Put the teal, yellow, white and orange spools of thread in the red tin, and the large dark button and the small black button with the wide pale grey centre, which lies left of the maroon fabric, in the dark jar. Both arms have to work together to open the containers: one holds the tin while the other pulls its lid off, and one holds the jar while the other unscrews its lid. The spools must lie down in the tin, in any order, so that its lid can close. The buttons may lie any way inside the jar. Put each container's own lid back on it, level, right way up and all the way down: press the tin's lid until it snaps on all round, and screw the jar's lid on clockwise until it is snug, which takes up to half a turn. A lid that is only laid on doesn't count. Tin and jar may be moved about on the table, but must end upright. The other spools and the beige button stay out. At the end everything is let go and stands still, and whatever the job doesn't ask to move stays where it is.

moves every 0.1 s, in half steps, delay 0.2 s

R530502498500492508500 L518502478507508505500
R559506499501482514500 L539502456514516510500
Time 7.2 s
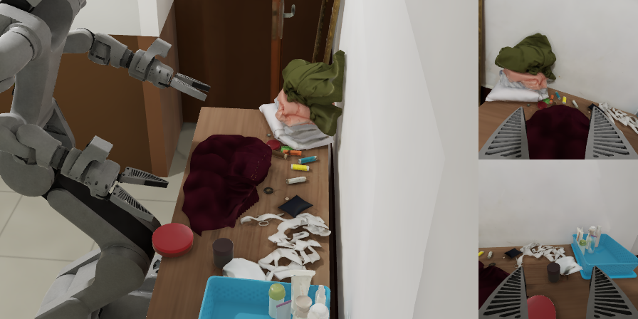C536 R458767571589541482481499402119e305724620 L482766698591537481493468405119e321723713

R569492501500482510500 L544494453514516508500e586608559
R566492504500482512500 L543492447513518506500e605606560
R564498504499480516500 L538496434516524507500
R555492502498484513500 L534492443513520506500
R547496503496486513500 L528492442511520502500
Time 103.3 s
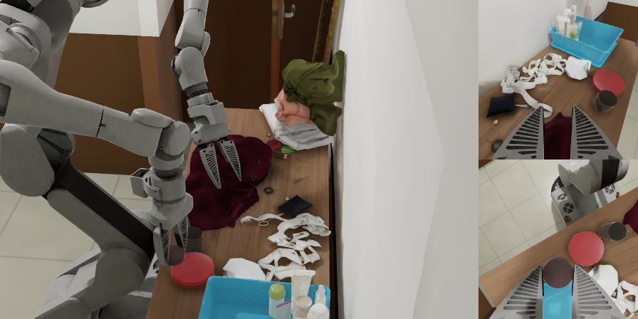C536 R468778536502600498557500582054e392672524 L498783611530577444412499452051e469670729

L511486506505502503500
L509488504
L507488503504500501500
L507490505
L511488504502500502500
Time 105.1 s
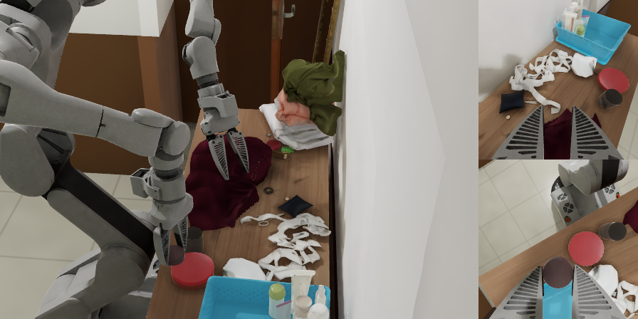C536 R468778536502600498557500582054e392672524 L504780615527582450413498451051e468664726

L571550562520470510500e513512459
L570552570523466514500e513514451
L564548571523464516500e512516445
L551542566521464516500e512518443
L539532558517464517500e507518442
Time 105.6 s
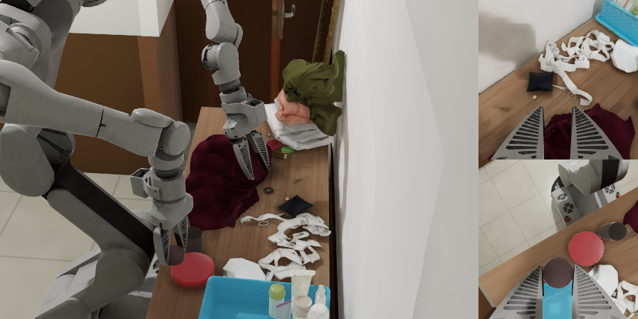C536 R468778536502600498557500582054e392672524 L520790630528592472429500430051e471666717

L527524546515468517500e505520442
L517516536514470518500e503520442
L506510521510474519500e502520447
L502504510505480515500e499518453
L499504504504484511500e499514462
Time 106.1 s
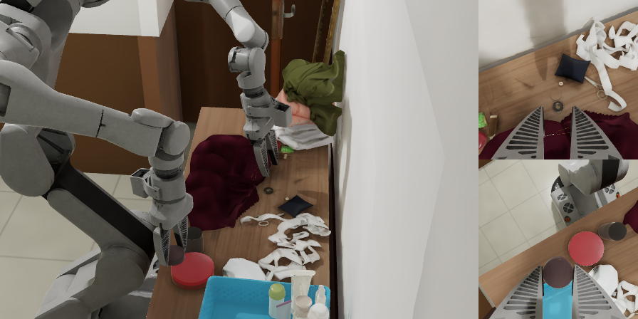C536 R468778536502600498557500582054e392672524 L528795641517598491453500412051e472669704

L498502502503488507500e498512470
L496502503501494506500e499508482
L497504505e500506492
L499506504
L496506501
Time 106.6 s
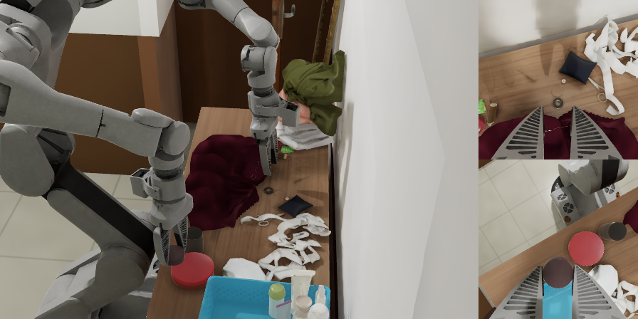C536 R468778536502600498557500582054e392672524 L528794642510599494464498407051e472672696

L498504500
L498504500
L498504502
hold
hold
hold
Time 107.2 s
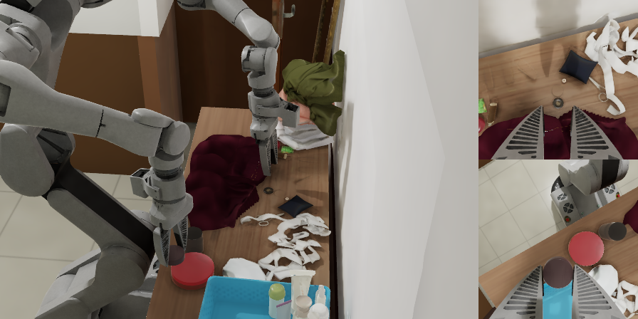C536 R468778536502600498557500582054e392672524 L528794642509599494464498407051e472672696

hold
L496526501500500500487
L494546501500500500487
L496550503502498500495
L500528500
L504522499
L508524499
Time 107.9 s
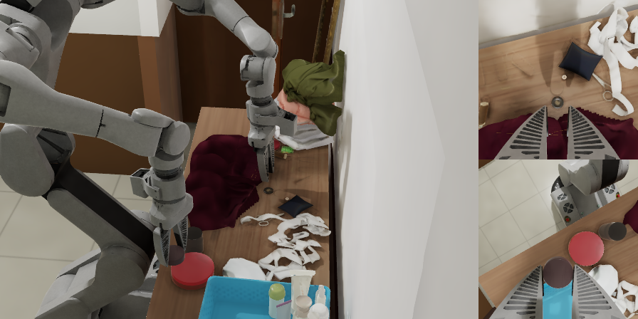C536 R468778536502600498557500582054e392672524 L526802642508600495464498407037e472676695

L508526500
L508522500
L506516501
L504514499
L506512499
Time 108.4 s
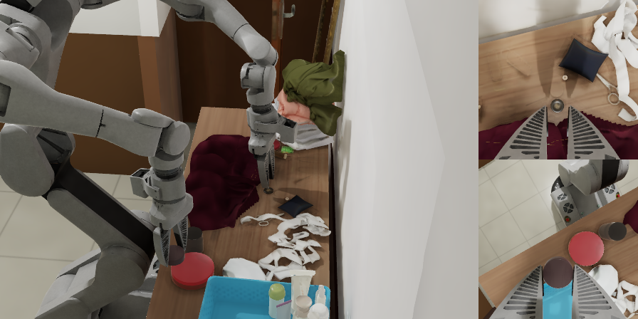C536 R468778536502600498557500582054e392672524 L526807642508600495464498407037e472680693

L506512501
L506512501
L504510501
L504506501
L504502501
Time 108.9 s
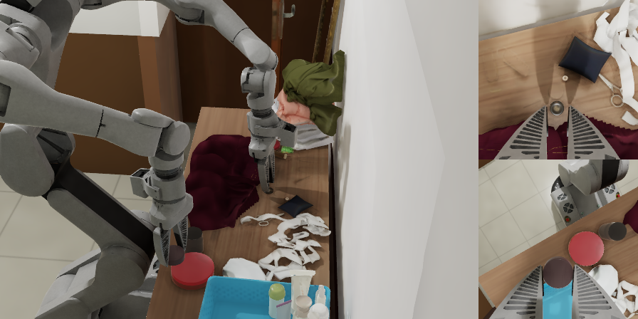C536 R468778536502600498557500582054e392672524 L526810642508600495464498407037e472682691

L506500501
L506500501
L505500503
L505500503
L504498501
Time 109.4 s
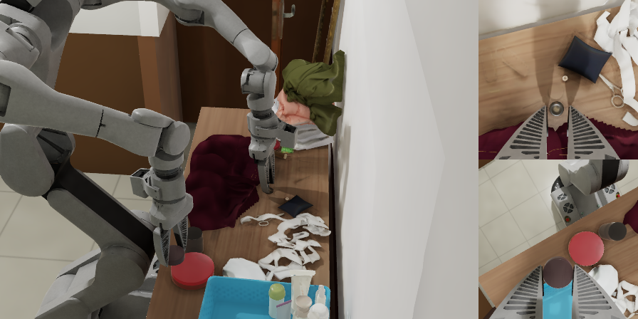C536 R468778536502600498557500582054e392672524 L526811641508600495464498407037e472682691

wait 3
L504504501
L506508501
L502510498
L496510499
L494512499
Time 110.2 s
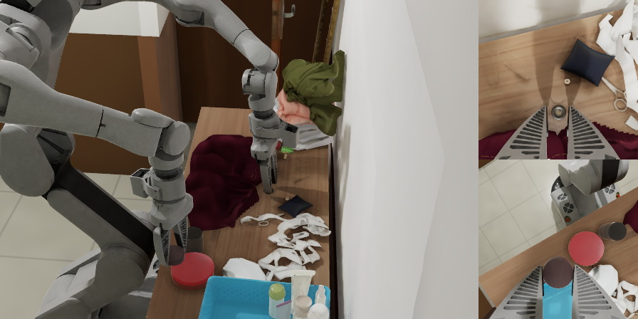C536 R468778536502600498557500582054e392672524 L528812642509599495465499406037e472683690

L494512499
L496508499
L496506501
L496506501
L496506501
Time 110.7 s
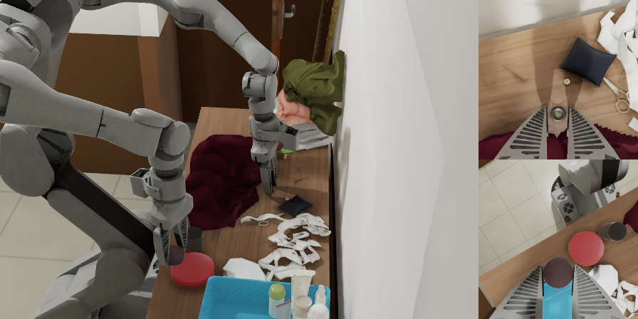C536 R468778536502600498557500582054e392672524 L528813642509599495465499406037e472684689

L494506499
L494506499
L496506499
L496508499
L496508501
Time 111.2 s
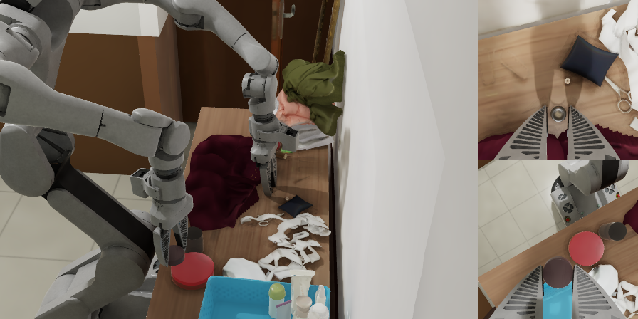C536 R468778536502600498557500582054e392672524 L528814642509599495465499406037e471684688

L500500500
hold
hold
L496502499
L496504501
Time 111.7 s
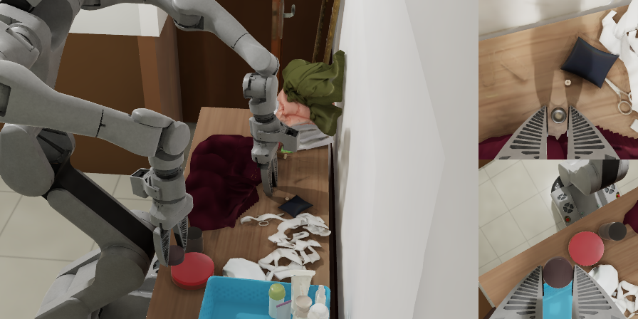C536 R468778536502600498557500582054e392672524 L529814642509599495465499406037e471685688

L496506501
L498504500
hold
L498504500
L498504500
hold
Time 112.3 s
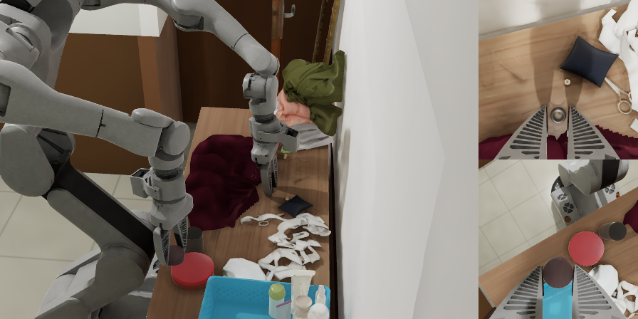C536 R468778536502600498557500582054e392672524 L528814642509599495464498407037e471685687

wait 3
L498504500500500500495
L498504500500500500495
L498504500500500500495
L498502500500500500495
L500500500500500500495
L500498500500500500495
L500498500500498500495
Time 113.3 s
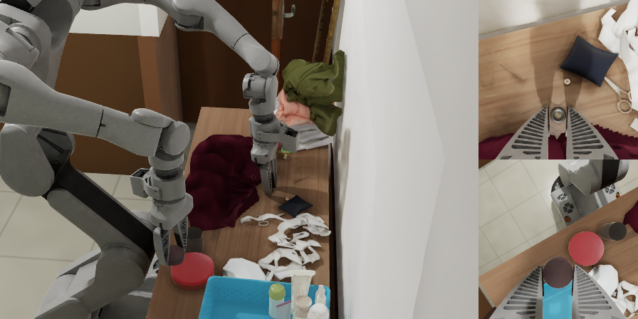C536 R468778536502600498557500582054e392672524 L528815642509599495464498407031e471685688

L500498500500498500495
L500498500500500500495
L502498500500500500495
L502498500500498500495
L500498500500500500509
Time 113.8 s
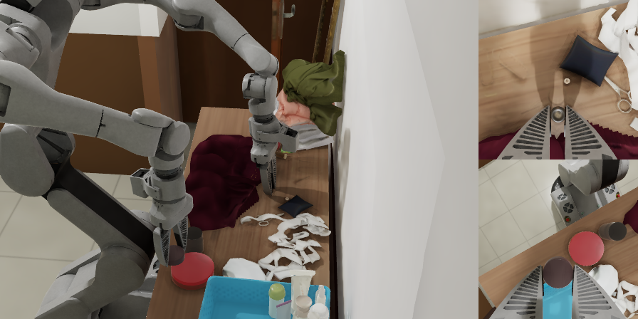C536 R468778536502600498557500582054e392672524 L528815642509599495464499407026e471685688

hold
hold
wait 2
L502494500
L502488500
L500466500
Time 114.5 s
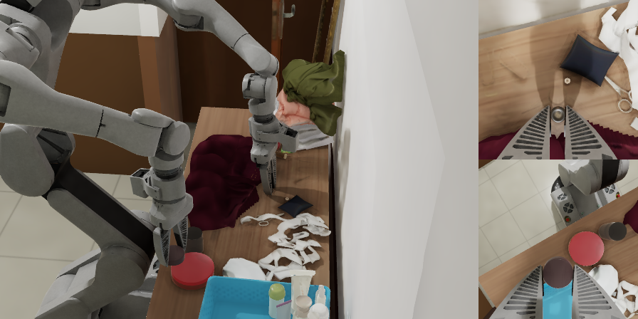C536 R468778536502600498557500582054e392672524 L528814642509599495464499407026e471684688

L498448500e505462528
L494426503
L489416506
L493410505
L495408505
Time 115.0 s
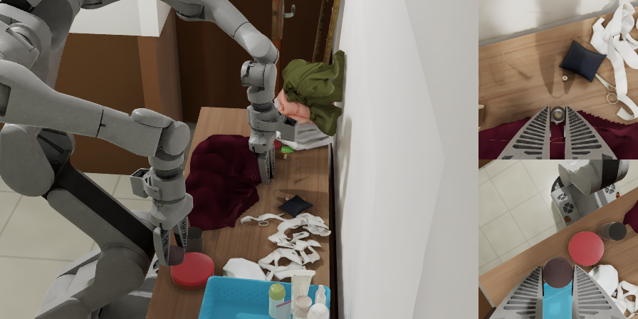C536 R468778536502600498557500582054e392672524 L526803642508600496464499407026e472678693

L501442504e493448518
L506478501e494472503
L505492495
L500496492
L501498494
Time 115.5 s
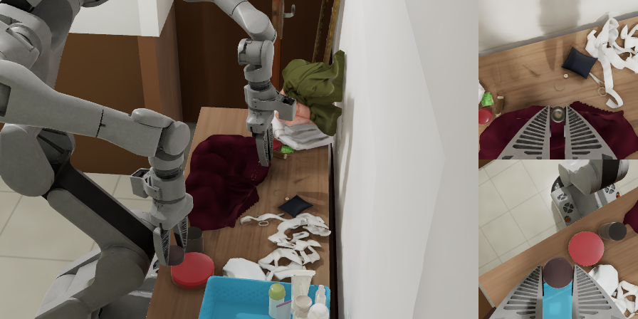C536 R468778536502600498557500582054e392672524 L525790644509600496464499407026e472667699

L501498494
L501498496
hold
hold
hold
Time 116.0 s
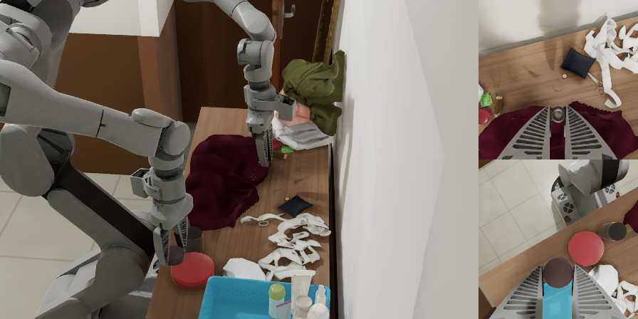C536 R468778536502600498557500582054e392672524 L525790643509600496464499407026e471667698

L485504472499510496500e499498496
L441514403499534492500e497500474
L378522327495564487500e491502443
L312524277489584486500e484506424
L270514272483590487500e479508420
L274504312482580489500e479510431
L334502387487554494500e485508454
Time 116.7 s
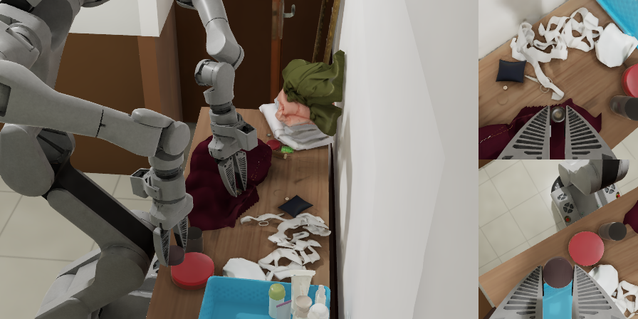C536 R468778536502600498557500582054e392672524 L498792606514597483426499433026e470667688

L425504457495522497500e492506479
L484504493
hold
hold
hold
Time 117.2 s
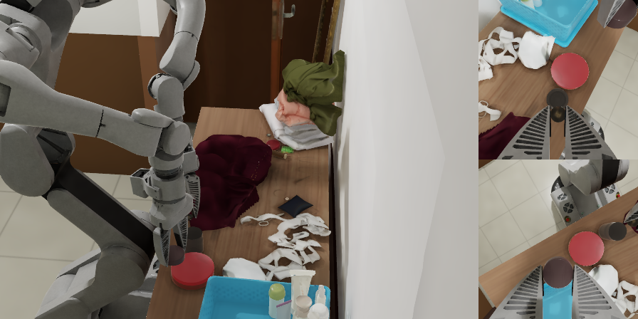C536 R468778536502600498557500582054e392672524 L472791586511595471409498459026e467668679

hold
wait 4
L512514477500502500505
L520526456
L509522470
L497522493
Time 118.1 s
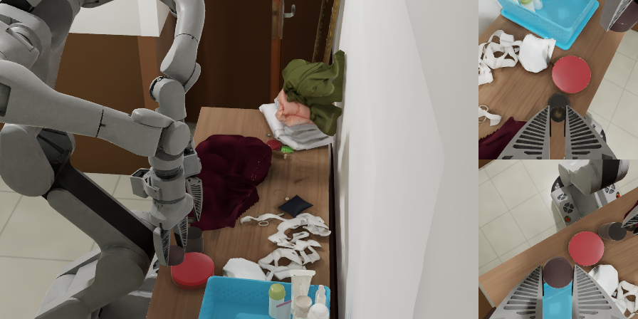C536 R468778536502600498557500582054e392672524 L474793582512595471409499460026e466669677

L496526503
L496522503
L496514501
L498508500
L498506500
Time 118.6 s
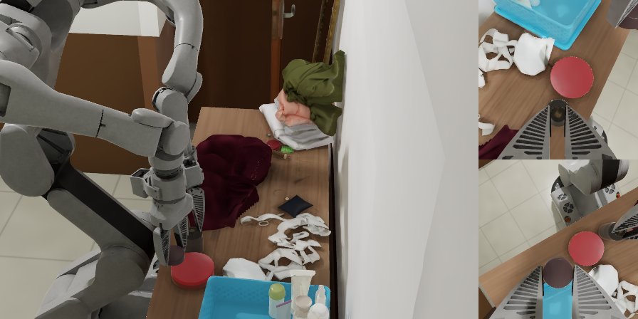C536 R468778536502600498557500582054e392672524 L475798580512595471408499460025e464673672

L498504500500498502514
L500502500500498502508
hold
L496502503
L494502503
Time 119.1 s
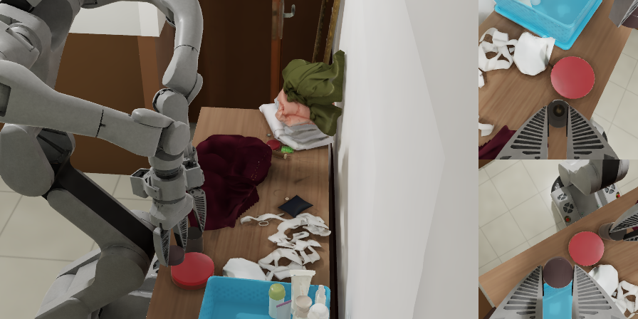C536 R468778536502600498557500582054e392672524 L475799580512595471408499460034e464674672

L496500501
L498488500
L500474500
L504454501500502498522
L507444503500502498522
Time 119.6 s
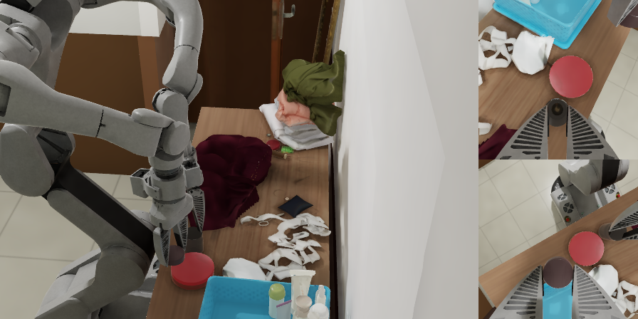C536 R468778536502600498557500582054e392672524 L474798579511595471409498459033e464673672

L507464503502500498511
L509486504
L505496503
L505496503
L503498504
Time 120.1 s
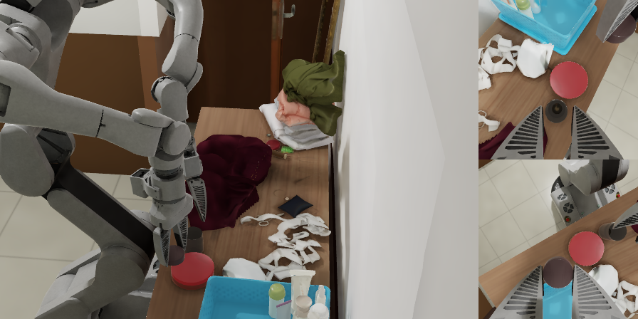C536 R468778536502600498557500582054e392672524 L474790579511595471408498460053e464668674

L503498504
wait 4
L504498497e503500504
L512496490496498499500e503500507
L527492481489498498500e506502511
L543486468485496497500e509504517
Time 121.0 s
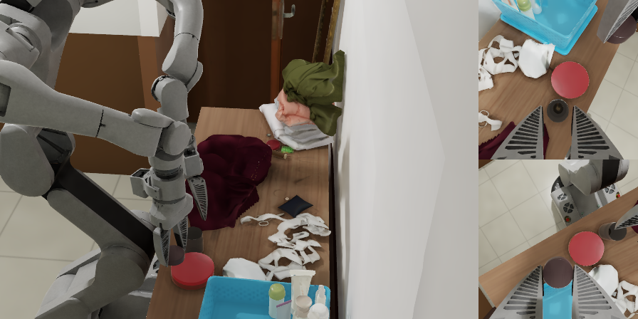C536 R468778536502600498557500582054e392672524 L475790579511595471408499460053e464668674

L560478460481494495500e510506519
L570472450476494492500e512506522
L582462448474496491500e513508526
L589452445470498491500e514508530
L602444448468496490500e514510534
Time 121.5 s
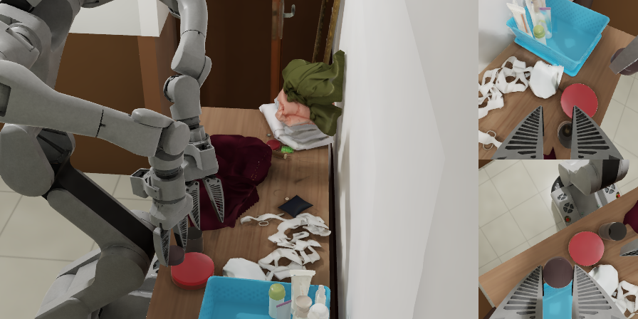C536 R468778536502600498557500582054e392672524 L488784571517589458409497458053e466669678

L609432451467498486500e515512538
L612422457466502482500e516512540
L611414465466504480500e514512544
L609404475465508478500e515514546
L603400487467512476500e513514550
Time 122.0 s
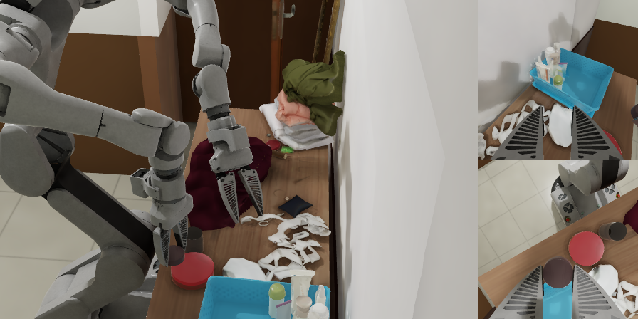C536 R468778536502600498557500582054e392672524 L513767558527571435408497460053e470671687

L594400501471514473500e512516551
L580404516476518470500e510516553
L564414529480522467500e508516555
L549428542486526466500e506516556
L533444555493528465500e502516557
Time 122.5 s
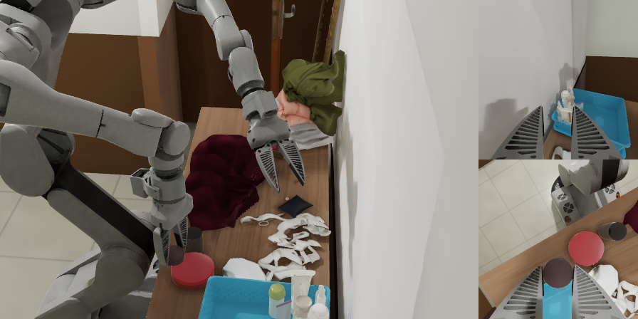C536 R468778536502600498557500582054e392672524 L536742557529545415404513473053e473674699

L519466568499530464500e501516559
L505494580506532464500e498516557
L495520593514532465500e497516558
L487544606522532465500e495514558
L482570621529532468500e492514556
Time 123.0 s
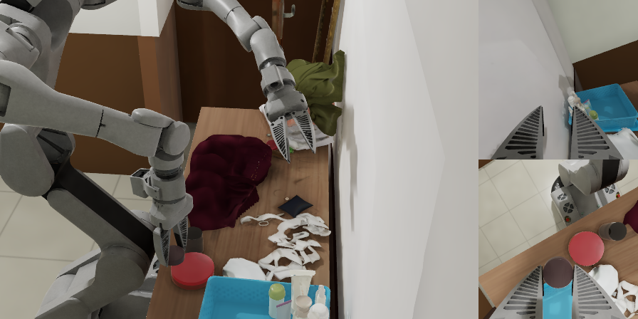C536 R468778536502600498557500582054e392672524 L541732570518535408408540497053e473677712

L483590636533532471500e490514555
L484606652540532474500e487514551
L485618668545530477500e485512552
L485624682547526481500e485512550
L487624694550524485500e483510548
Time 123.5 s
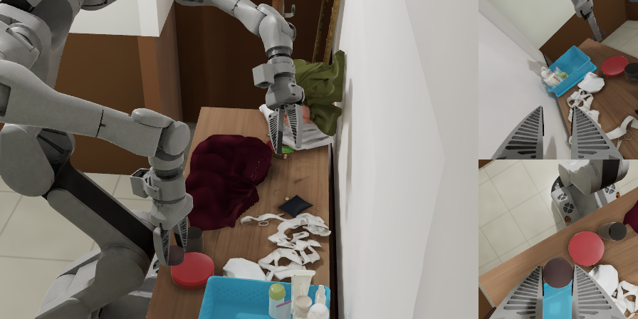C536 R468778536502600498557500582054e392672524 L536752605504560420431559541053e471680727

L489616703550522487500e482508544
L492606709551518490500e481508542
L491594711550516493500e483508538
L490580705548514495500e482506534
L488566696546512497500e483506530
